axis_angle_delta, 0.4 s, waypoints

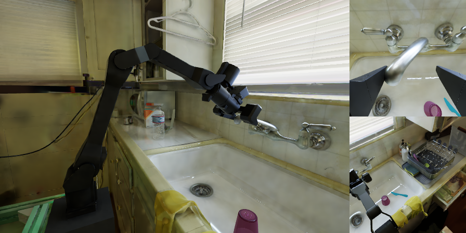R 553 -17 181, 80 -3 -60, -4 -100 0, 86. Camera 35 -457 310, 44 88 -18, 89 -45 1

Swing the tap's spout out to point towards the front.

position: -2.4 -6.5 0.1; rotation: 0.05 -0.04 1.00 8.7
